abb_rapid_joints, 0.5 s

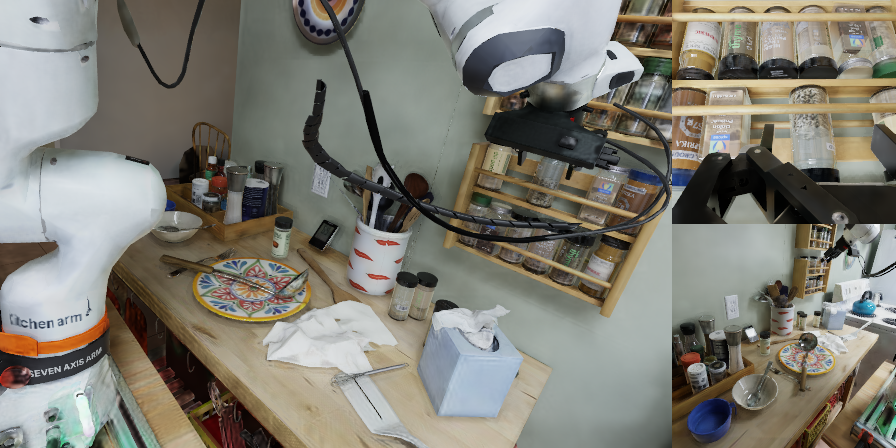R joints 73 -20 -98 -105 15 146 -48, 648 -324 416, 71 9 -70, -10 99 2, 75. Camera -80 -530 508, 69 62 -37, 71 -68 17
MoveAbsJ [73.0,-19.9,-97.7,-104.8,14.7,145.5,-47.6], vmax, fine, tool0;
g_MoveTo 75.4;

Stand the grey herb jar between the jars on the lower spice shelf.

MoveAbsJ [60.6,-19.4,-86.8,-109.2,15.7,145.9,-50.1], vmax, fine, tool0;
g_MoveTo 75.6;
